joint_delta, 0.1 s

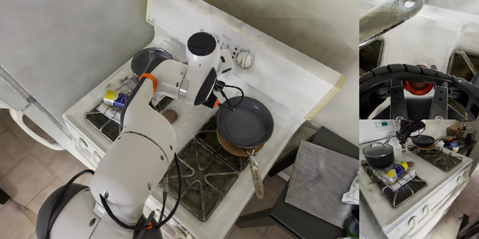R joints -1 41 5 -69 -5 130 4, 833 30 100, 35 0 -94, -1 -100 -1, 42. Camera 328 -118 827, 40 21 -89, 47 -88 1

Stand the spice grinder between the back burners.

R504527502528494504485460
